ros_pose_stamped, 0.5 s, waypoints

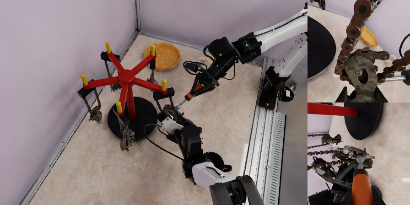R 307 -121 177, 42 67 -61, -31 -53 -79, 24. L 347 -24 118, 60 -75 -27, -49 -61 63, 35. Camera 242 413 885, 23 -50 -83, -91 -41 0
right_pose: {position: {x: 0.3072, y: -0.1205, z: 0.1773}, orientation: {x: -0.864, y: 0.240, z: -0.128, w: 0.424}}
right_gripper: {position: 0.0238}
left_pose: {position: {x: 0.3469, y: -0.0236, z: 0.1181}, orientation: {x: 0.792, y: -0.075, z: 0.420, w: 0.436}}
left_gripper: {position: 0.0347}

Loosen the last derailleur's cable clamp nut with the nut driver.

right_pose: {position: {x: 0.3104, y: -0.1182, z: 0.1758}, orientation: {x: -0.836, y: 0.325, z: -0.085, w: 0.434}}
right_gripper: {position: 0.0000}
left_pose: {position: {x: 0.3461, y: -0.0244, z: 0.1188}, orientation: {x: 0.791, y: -0.075, z: 0.422, w: 0.437}}
left_gripper: {position: 0.0004}
